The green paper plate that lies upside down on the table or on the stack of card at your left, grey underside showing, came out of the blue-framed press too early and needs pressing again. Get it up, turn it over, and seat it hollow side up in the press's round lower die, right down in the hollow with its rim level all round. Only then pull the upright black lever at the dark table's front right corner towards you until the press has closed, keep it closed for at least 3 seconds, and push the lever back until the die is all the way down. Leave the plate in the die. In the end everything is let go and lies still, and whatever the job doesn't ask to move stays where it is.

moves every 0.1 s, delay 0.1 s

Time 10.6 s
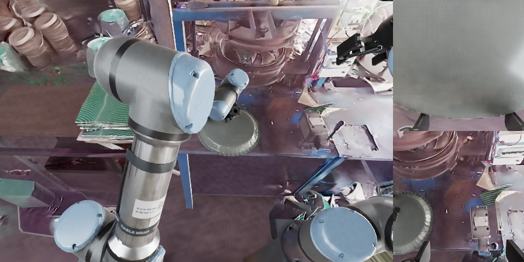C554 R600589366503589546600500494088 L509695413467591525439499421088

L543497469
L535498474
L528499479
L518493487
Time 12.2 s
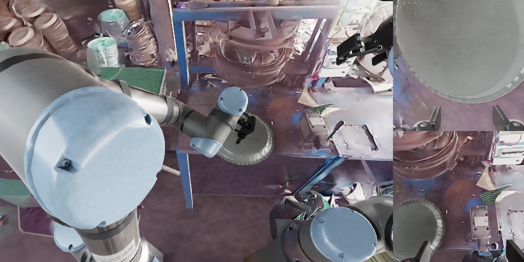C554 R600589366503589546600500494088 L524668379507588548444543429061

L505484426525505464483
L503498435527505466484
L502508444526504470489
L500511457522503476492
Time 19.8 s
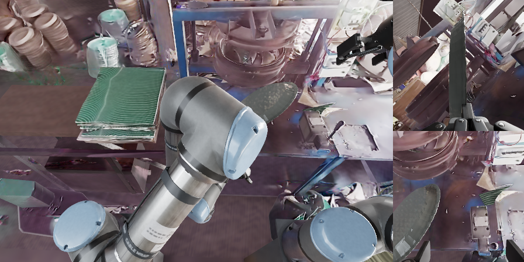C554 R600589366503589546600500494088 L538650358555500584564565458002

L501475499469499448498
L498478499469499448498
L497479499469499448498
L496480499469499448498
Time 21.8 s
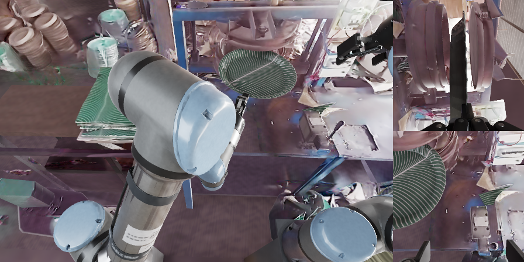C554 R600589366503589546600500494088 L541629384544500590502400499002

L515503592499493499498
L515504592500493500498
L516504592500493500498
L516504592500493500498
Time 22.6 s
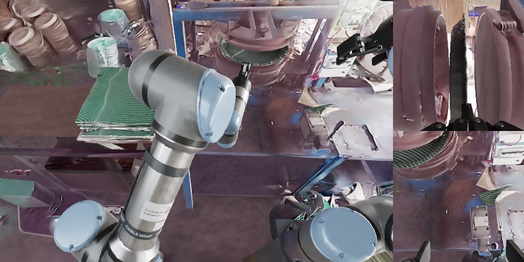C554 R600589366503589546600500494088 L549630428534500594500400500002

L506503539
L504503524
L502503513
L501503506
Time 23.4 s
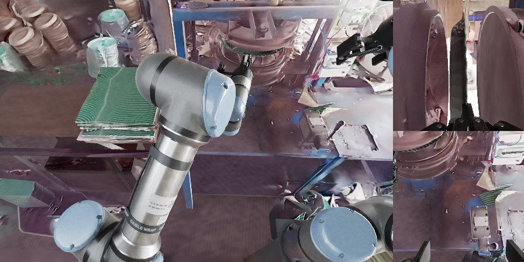C554 R600589366503589546600500494088 L551630440531500595500400500002

hold
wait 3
L500502499499500500498
L500504499
L501510499497500501498
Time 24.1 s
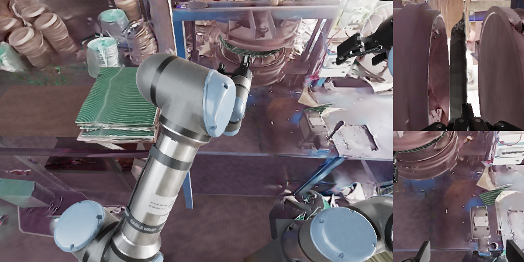C554 R600589366503589546600500494088 L551631440531500595500400500002

L501516499495500502498
L501516499492500503514
L501513500489500503508
L501508500484500505508
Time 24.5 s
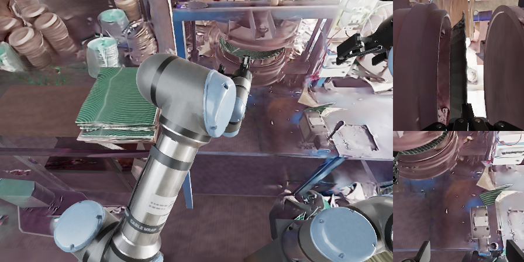C554 R600589366503589546600500494088 L551634440531504595501400504002

L500502500479500506508
L499500496476500507500
L498500493475500508500
L495499486480500506500
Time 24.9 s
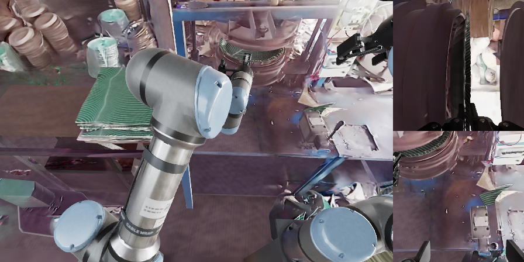C554 R600589366503589546600500494088 L552636440530521593507402519010

L493498481485500505500
L490495472489500503500
L489493465491500503500
L490492466493500502500
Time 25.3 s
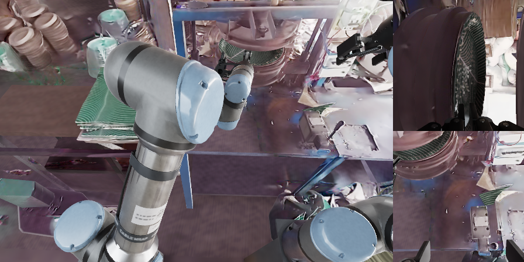C554 R600589366503589546600500494088 L550636436529535589511406533010

L491492470494500501500
L494494479496500501500
L496495487
L498496493
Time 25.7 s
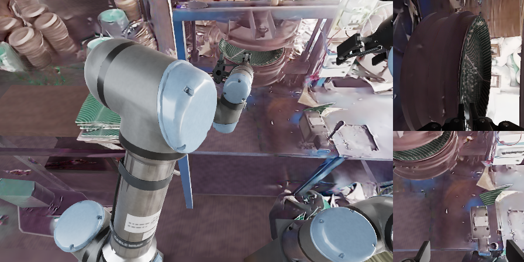C554 R600589366503589546600500494088 L548635429528540587513409538010

L499497496
L500497498
L500498499
hold
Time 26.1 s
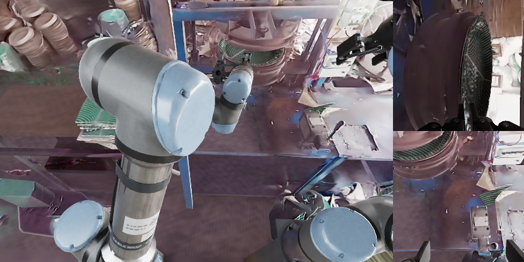C554 R600589366503589546600500494088 L548634427528541587513409539010

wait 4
R502504500499496499500 L496497494
R504507499498492498500 L492494487
R510517498495480495490 L480486469
R515527497492470493490 L469477454499500500500
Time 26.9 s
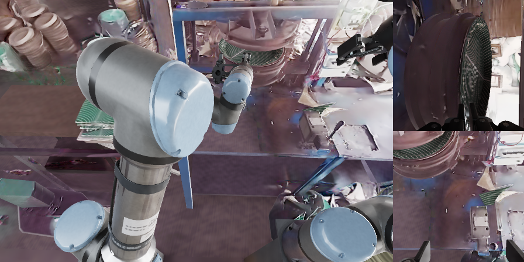C554 R601589366502589546600499497088 L547633426528541587513409539010

R520535497490461491482 L452468449494501502507
R523541496488454490482 L438461449490502504507
R525544496488450489479 L426457457484503506514
R526546495487448489484 L418454463480504507514
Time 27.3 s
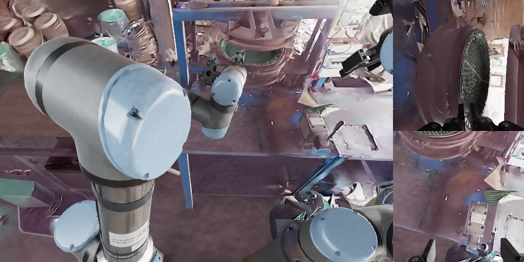C554 R605597365496592538596493526076 L537626416528545585514411542012

R527547495487447488480 L414453468478504508518
R527547494487447488484 L411453471476505508515
R528546495487447488479 L412453472476505508518
R528546494486447488484 L413454473477505508514
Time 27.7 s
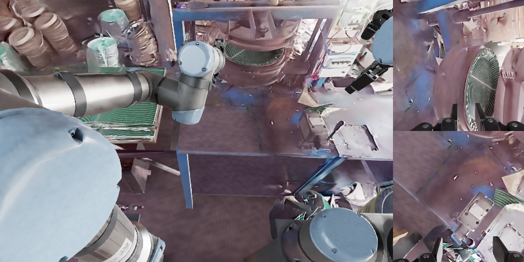C554 R611608364492597525575490566060 L516614409527561575522420556026

R528546495486447488479 L428460477481504506513
R528546495486447488484 L442467481484503505509
R526551495487451489483 L461478487490502503505
R524557495488455490487 L477487492494501502500
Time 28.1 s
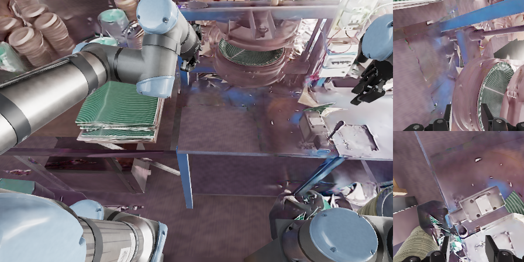C554 R618619363494599510538493592044 L498605404526574562529433568039

R517554496491468493490 L487493495497501501500
R512549497494479496495 L494497498
R507535498497488498500 L497498499
R504523499499494499500
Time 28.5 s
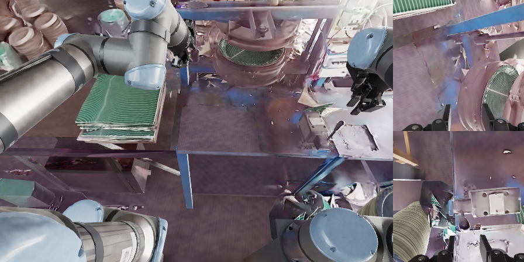C554 R622631362499600501509499600033 L494602402525576559530435570040

R502513499
R501507500
R500503500
hold
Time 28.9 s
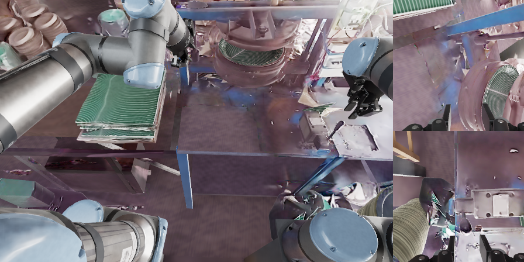C554 R623635362500600500505500600032 L493602402525577559530436570040

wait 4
R500504500
R501508500
R501514500
R501518500
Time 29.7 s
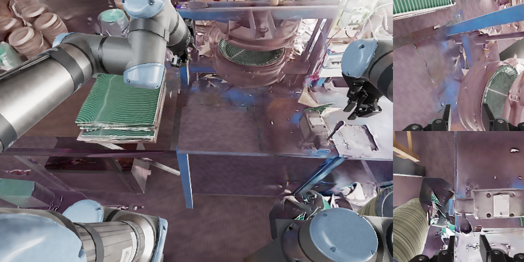C554 R623637362500600500505500600032 L494602402525576559530435570040

R502521500
R502522500
R502523499
R502523499
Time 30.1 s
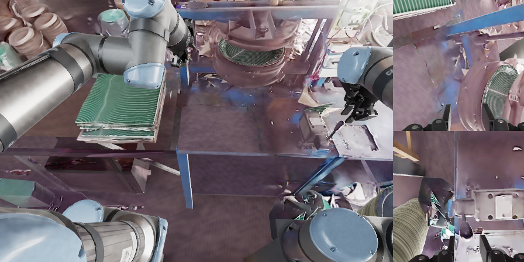C554 R623641362500600500505500600032 L494602402525576559530436570040

R502524499
R502524500
R502519500
R502517498
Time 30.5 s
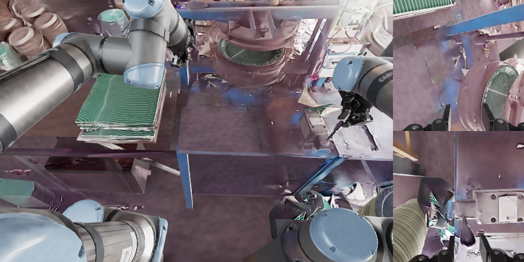C554 R624647362500600500505500600032 L494602402525576559530436570040

R502515496
R501511494
R501507493
R501504493501500500500
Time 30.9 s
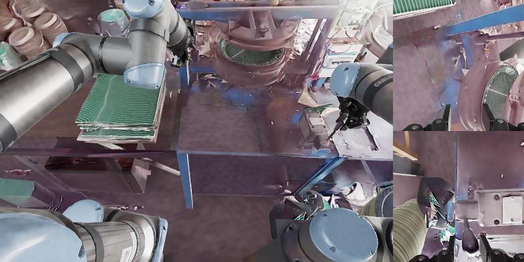C554 R624651361500600500505500600032 L494602402525577559530436570040

R500502492503500500500
R500501490504500500500
R500501489506501500500
R500502489507501500500
